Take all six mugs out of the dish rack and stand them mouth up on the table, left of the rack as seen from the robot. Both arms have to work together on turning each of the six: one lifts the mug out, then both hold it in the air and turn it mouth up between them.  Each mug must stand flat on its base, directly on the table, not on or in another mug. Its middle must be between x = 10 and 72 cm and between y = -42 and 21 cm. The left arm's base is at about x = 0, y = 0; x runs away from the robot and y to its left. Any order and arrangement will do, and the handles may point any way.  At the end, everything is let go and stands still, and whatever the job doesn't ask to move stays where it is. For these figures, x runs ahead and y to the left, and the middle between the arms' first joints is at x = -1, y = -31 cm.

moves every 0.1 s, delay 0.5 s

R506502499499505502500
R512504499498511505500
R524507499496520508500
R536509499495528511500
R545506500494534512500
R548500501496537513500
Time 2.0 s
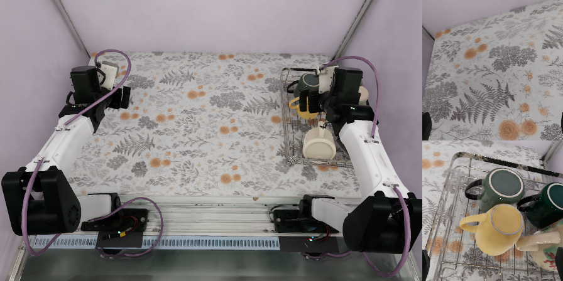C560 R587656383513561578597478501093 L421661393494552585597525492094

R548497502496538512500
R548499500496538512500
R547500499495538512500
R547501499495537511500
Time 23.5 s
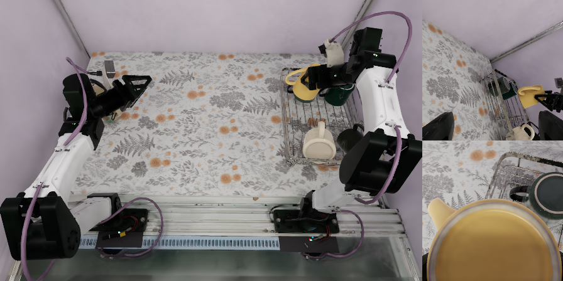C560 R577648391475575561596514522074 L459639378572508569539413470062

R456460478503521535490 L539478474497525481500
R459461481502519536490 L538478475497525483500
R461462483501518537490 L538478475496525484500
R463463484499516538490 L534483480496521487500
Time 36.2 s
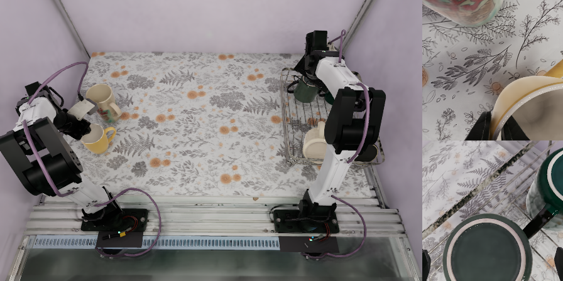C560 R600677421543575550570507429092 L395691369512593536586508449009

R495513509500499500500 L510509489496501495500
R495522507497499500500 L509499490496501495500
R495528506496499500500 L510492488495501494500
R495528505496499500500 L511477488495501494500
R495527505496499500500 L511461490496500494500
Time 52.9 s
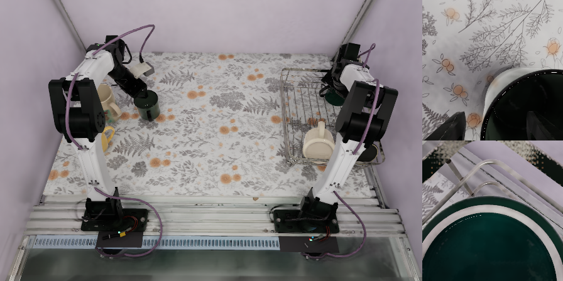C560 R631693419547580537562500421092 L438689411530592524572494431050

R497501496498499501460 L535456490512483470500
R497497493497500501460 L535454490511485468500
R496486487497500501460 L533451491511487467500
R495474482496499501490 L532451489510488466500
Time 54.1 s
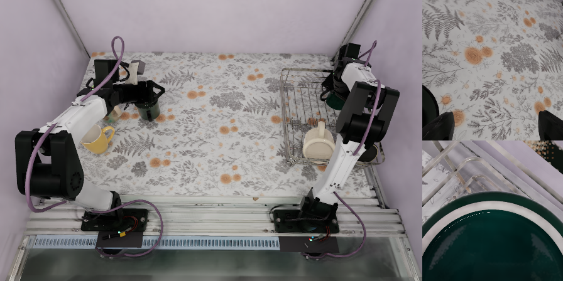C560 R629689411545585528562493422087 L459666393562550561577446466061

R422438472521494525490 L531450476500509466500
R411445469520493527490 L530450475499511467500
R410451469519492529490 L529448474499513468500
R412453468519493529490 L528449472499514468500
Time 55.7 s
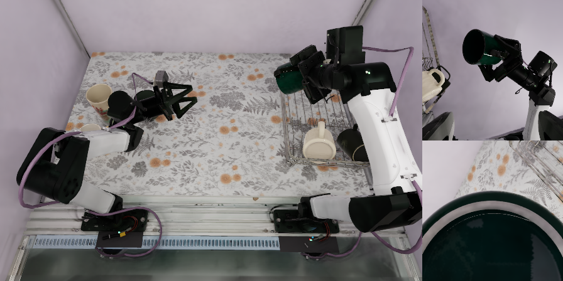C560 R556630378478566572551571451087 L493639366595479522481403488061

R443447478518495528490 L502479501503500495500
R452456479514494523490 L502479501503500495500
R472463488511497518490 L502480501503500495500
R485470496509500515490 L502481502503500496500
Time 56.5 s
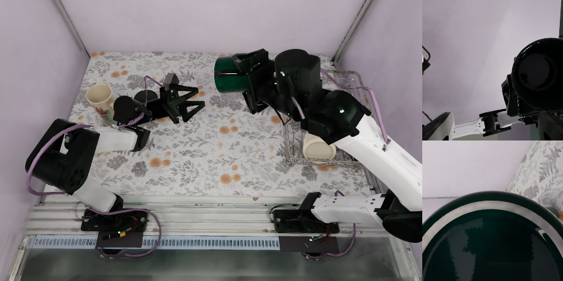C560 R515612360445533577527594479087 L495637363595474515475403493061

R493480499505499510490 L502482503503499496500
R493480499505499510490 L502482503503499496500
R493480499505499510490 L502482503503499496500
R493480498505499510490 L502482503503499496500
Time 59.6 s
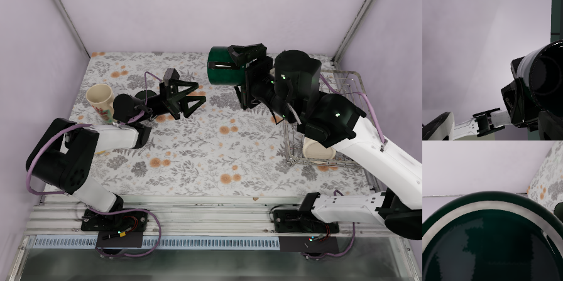C560 R513607361444523579518597484087 L496633364594470514471405491061

R503497499 L505480504504498501500
R503498499 L514474504505497501500
R503498499 L524470506505497502500
R503498499 L537472505504497502500
R503498499 L543476506503497502500
R503498499 L539485504502498502500
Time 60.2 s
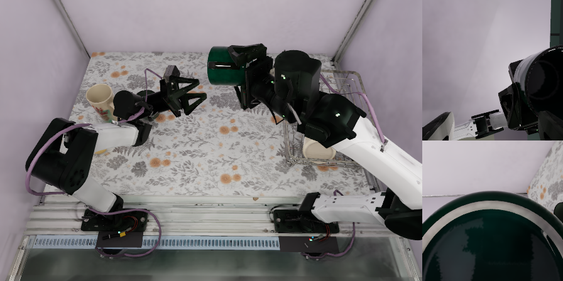C560 R513607361444523579518597484087 L497629365594470515471405490061

R502498499 L533492505501499502500
R502498500 L520501506
L510504504500499502500
R499498501500500501490 L505507502500499503460
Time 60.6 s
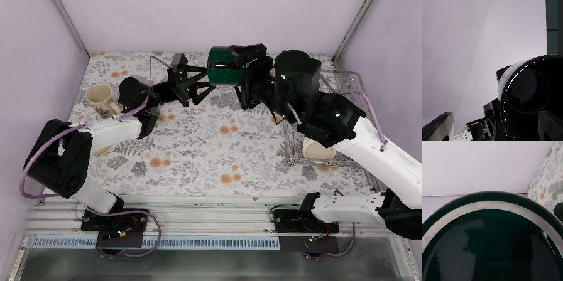C560 R513607361444523579518597484087 L506619365594468512470406485061

R499495501501500502490 L504509501501500504460
R498489501503500509490 L504515502501500511460
R498484501505499515490 L504521502501501517477
R499481498509499525490 L499522500502502527483
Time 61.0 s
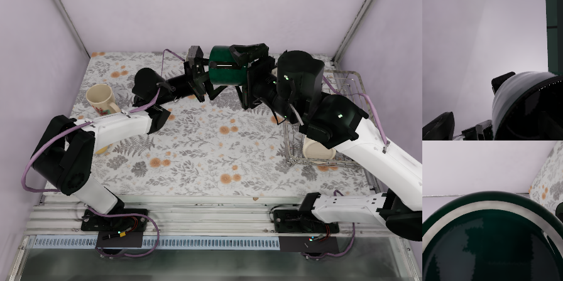C560 R514606361444522579517597485087 L514616366594468512470406485061

R498475495513496533490 L494522495502503534492
R497477494514496538490 L490519493503503539492
R496479494514495539490 L486516491503502541492
R496481494514496540490 L484512489504502542492
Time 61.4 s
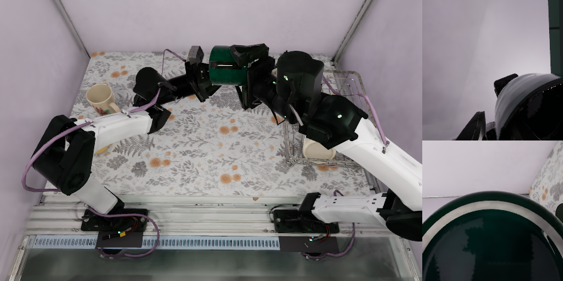C560 R515607361445522581514598484087 L514616367595471513473406481009

R497481494514496541490 L481508486505501544492
R497482493514496541490 L480503484505500545492
R498484493513496542490 L479500484505500546492
R497492496511497538490 L481499486505499544492
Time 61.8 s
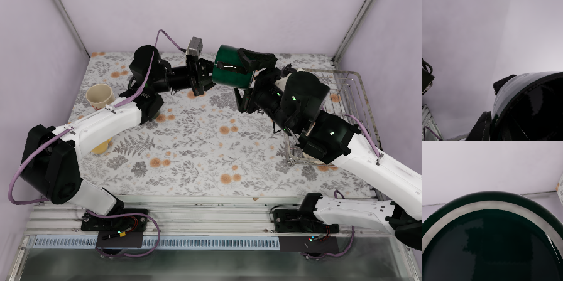C560 R516607360443499582488599493087 L513616366599495511499404471008

R495499497508497533490 L482498486505499540492
R491507499505497523490 L488497489504499530492
R487517502502497512490 L492498492504499520492
R486521504499498502514 L496498495502500510492
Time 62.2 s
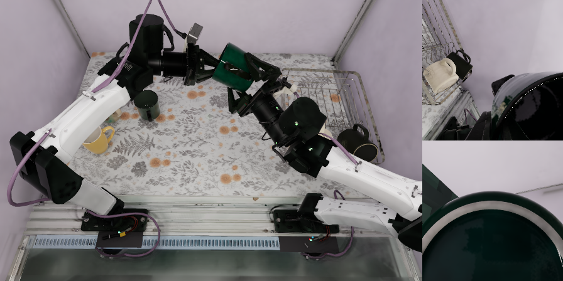C560 R516606359448469579455589505087 L511612366596526513529412462009

R485523506497499496507 L500495497502501503492
R488525502496500492506 L500495497
R491528498496501491500 L500494496502502498492
R496540489495502485500 L501492495503503497492
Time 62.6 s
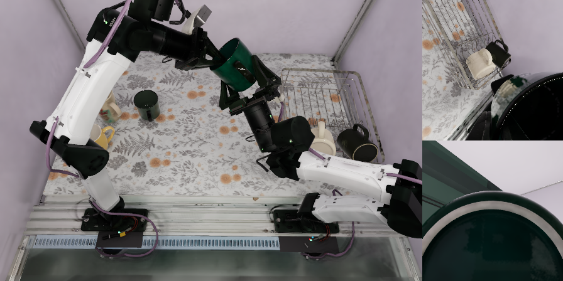C560 R516604358460447575429570511087 L509607365583553518555429455009

R501549483494504480500 L502490495504504496492
R505557486493508467500 L497495495505506497492
R506562493492512456500 L492500495507507499492
R508565504490516445500 L476514496510509504492
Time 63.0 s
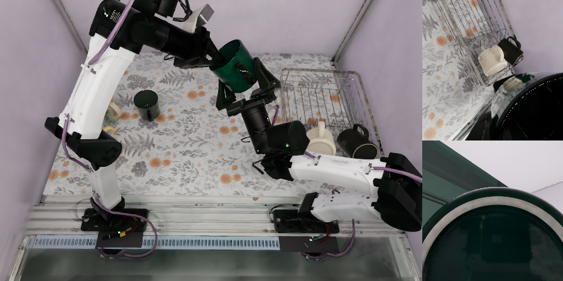C560 R516605357462445575426567511092 L509608366579558519560433457009

R513565509490519440500 L461522495513510508492
R517564511490520438460 L442535496514510512492
R516567511488519435460 L435543497515510514492
R516568511486517433471 L433550498515511516492
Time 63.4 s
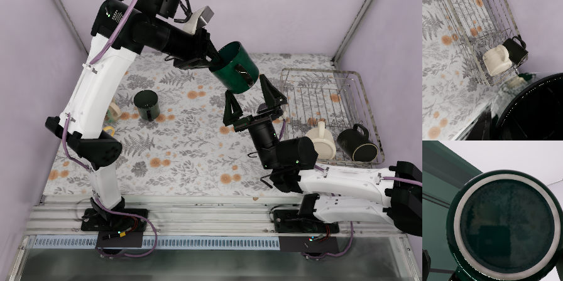C560 R521612349458451576434574512092 L509612367577560518562434457009

R520564510484515433500 L435553502516511516492
R525561507483513434500 L437553506516512517492
R529561506483512435500 L438555509516512517492
R532561504481510435500 L437555510516512518492
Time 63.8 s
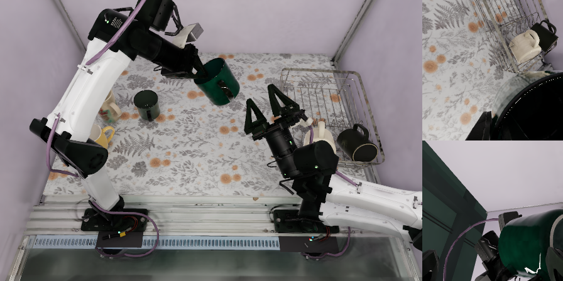C560 R531618349460468586466592518054 L493627368567572518570447452008

R533563503479508435500 L437557511515511518492
R535560500476506437500 L437557511515510518492
R538559498474504438500 L438557512514509518492
R538559497472502439500 L445554510512508516492
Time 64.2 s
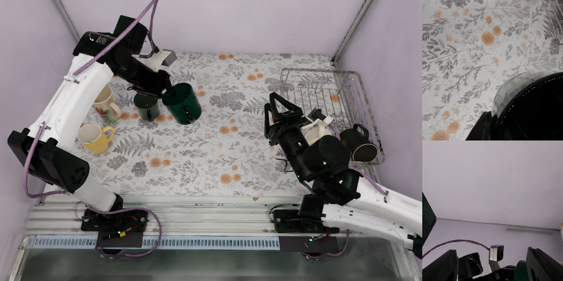C560 R539623349463492593507599512051 L470647369551584521577466446008

R538559495470499440500 L453551509511507513492
R538557493466496443500 L469543506509506508492
R539555490463493446500 L482537503506505504492
R541552489460492449500 L494527501504504500492
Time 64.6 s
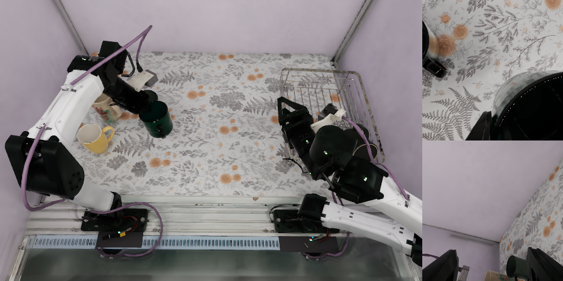C560 R548630350474517595547588497051 L449669372533591525580487442008

R541551486458490451500 L502520500503503497492
R541549484456488455500 L504519498502503496492
R541548482453486459500 L505521497500502496492
R543545482451487465500 L505520496500502496492
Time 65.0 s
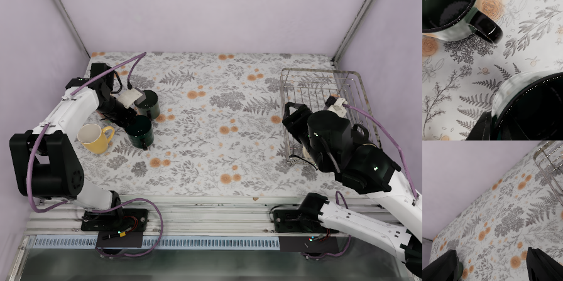C560 R559638352492543590578558479051 L435686373521594528580500440008

R544541481450488469500 L505519496499502496492
R538536483455491476500 L505518494499502496492
R533531484460495482500 L505517492498502496492
R521524481470496489500 L505514491498502496492
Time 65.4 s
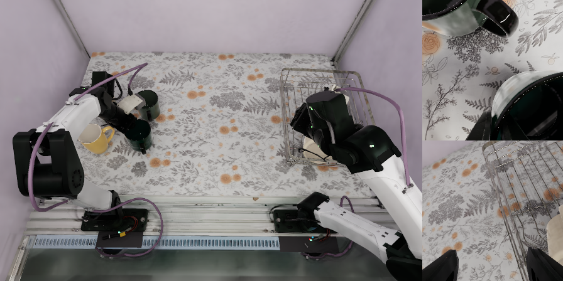C560 R570646354512567574593518469051 L434691373520593530579502439008

R514515479478497493500 L505513490497502496492
R508512478482497496500 L505512488496502496492
R506511478484498497500 L505512488495502496492
R506510479485499498500 L505512487495502496492
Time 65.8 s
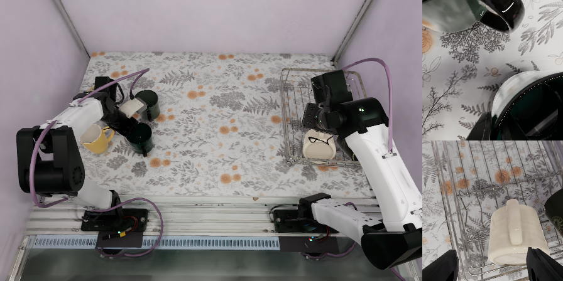C560 R582655356528583548594485471051 L434695374520593530579503439008

R505511480485500498500 L505512487495502496492
R505511480485500498500 L505512487495502496492
R505511480485500498500 L505512488495502496492
R505511480485500498500 L505512487495502496492
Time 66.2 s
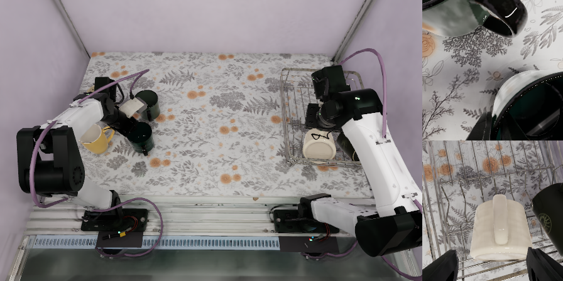C560 R584656356530585543594479475051 L434695374521593532579503439008

R505511480485500498500 L505512488495502497492
R505511480485500498500 L505512488495502497492
R505511480486500498500 L505512488495502497492
R505510481486500498500 L505512488495502497492
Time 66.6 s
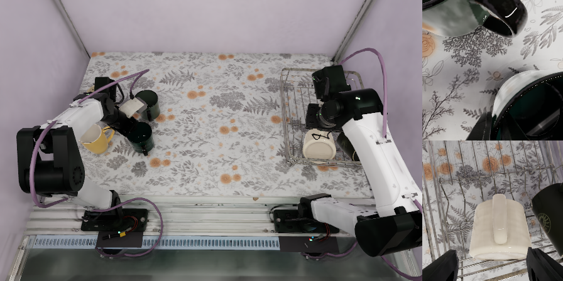C560 R584656356530585543595479475051 L434695374521593532579503439008

R504509482488500498500 L505512488495502497492
R504508483490500498500 L505512488495502497492
R504508484490500498500 L505512488495502497492
R504508484491500498500 L505512488495502497492
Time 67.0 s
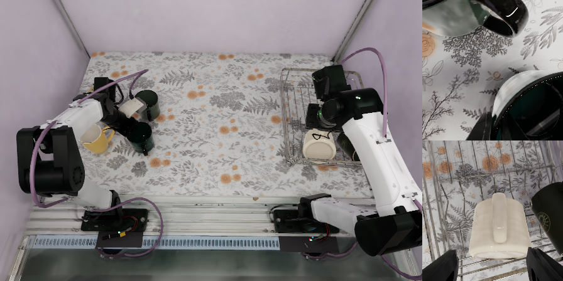C560 R584656355530586541594478475051 L434696374521592532579502439008

R504508484490500498500 L505512488495502498492
R504508484491500498500 L505512487495502498492
R504508484491500498500 L505512487495502498492
R504508484491500498500 L505512488495502498492
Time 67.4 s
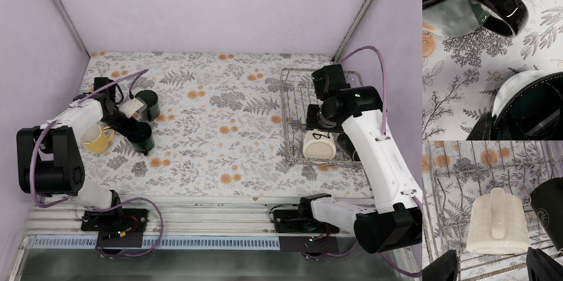C560 R585657354531587539594477476051 L434696374522592532579502439008

R504508484491500498500 L505512488495502498492
R504508484491500498500 L505512488495502498492
R503507485491500499500 L504512488495502498492
R503506488493500499500 L504512488495502498492
R502505492495500499500 L504512488495502498492
R501503495496500500500 L505512488495502498492
R501503496497500500500 L505512488495502498492
R501503496497500500500 L505512488495502498492
R500503497 L504512488495502498492
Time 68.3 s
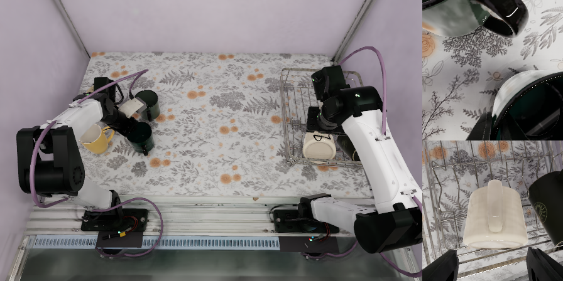C560 R585658352531588535594475477051 L434696374522592532579502439008

R500503497 L504512488495502498492
R504516513501498500500 L504512488495502498538
R508529530505496501500 L505512488495502498538
R512540531503497501500 L505511487495502497533
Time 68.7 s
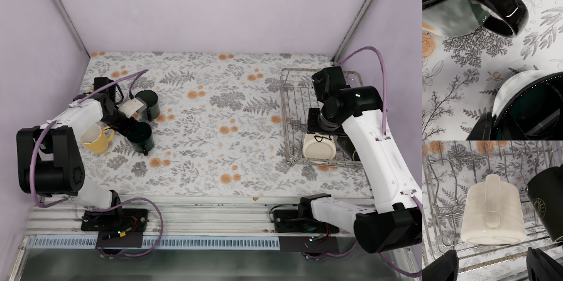C560 R585658351532588534594475478051 L434696374522592532579502439008

R511542527502497501500 L504506489496502498500
R508534522502497500500 L504496489496502498500
R507531518502498500500 L505490486495502497500
R506527514 L505475486494501497500
R506524512501499501500 L506459489496501497500
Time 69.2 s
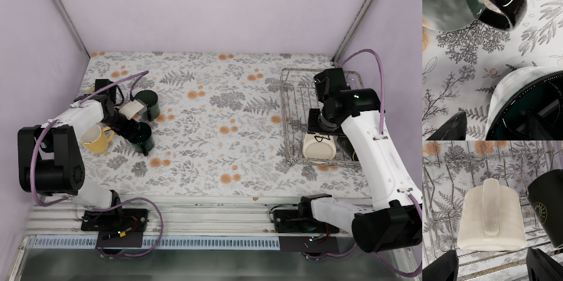C560 R589664355532588534594475477051 L434699372522593528579500439045

R504521509500500501500 L509444499501498494500
R503519507 L513439504506494491500
R501515503499500501460 L522447504509488485516
R501512500498500501460 L530455502510484479516
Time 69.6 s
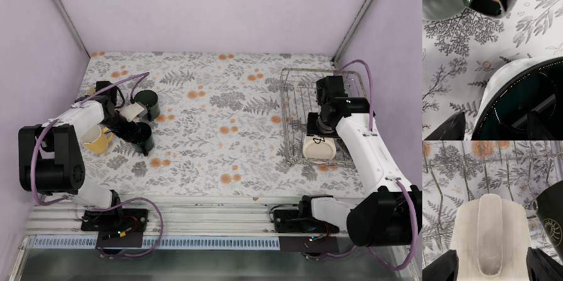C560 R592674359532588535594475478051 L434699370522594524579497439045

R500509498498500500463 L537463500510481475511
R500509497498500500484 L542468498511481472500
R500505495496500500485 L543474495509482470500
R501501492495500500485 L543474495508484469500
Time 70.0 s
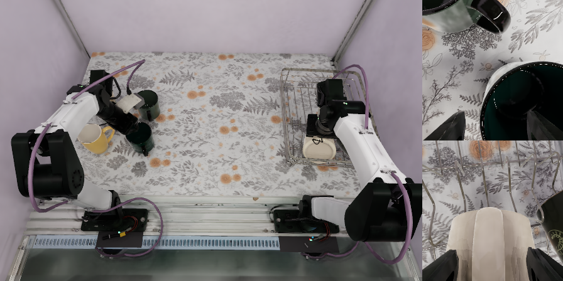C560 R593678361532588534594475478038 L435685372524592530581498442051

R501487491494500500490 L543471498507486467500
R501475488494500500490 L543469499506487466500
R502457489495500499490 L542469499505489465500
R503445489496500498490 L542468498505490464500
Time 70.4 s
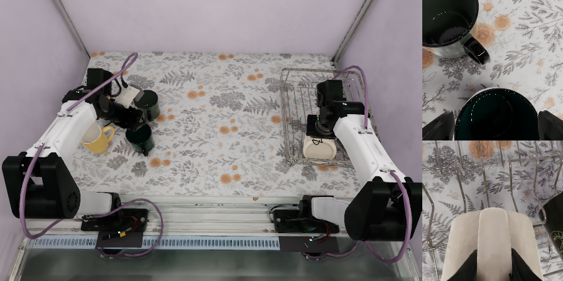C560 R593678361531588534594475478016 L444677371534583544589487456061

R501441491498498497490 L542467497503493464500
R498441496500496497490 L542466495502496463500
R488449498502488497490 L541464496501499463500
R479454499503482497490 L541464495500501463500
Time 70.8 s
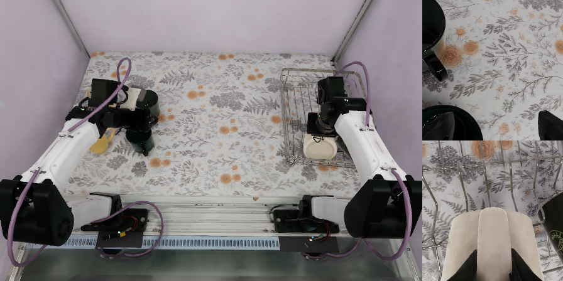C560 R593673361530590533595476479016 L455672370547570554588466466061

R463463498504473497490 L541463494499503463500
R453467498505467498490 L541462492499504463500
R448469496507463498490 L540461490498507464500
R447467494509462499490 L539460489497509465500
